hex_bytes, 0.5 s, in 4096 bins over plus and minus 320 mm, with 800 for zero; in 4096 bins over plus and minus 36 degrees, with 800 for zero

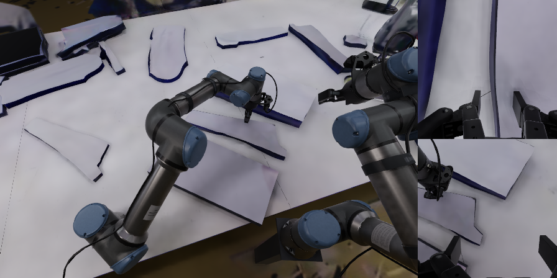R 428 571 526, 0 88 47, 100 2 -2, 88. L 204 946 756, 0 100 0, -25 0 -97, 39. Camera 985, -1 84 55, 100 1 0

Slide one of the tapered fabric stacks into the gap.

8008008008008008000008058008138008008008D4
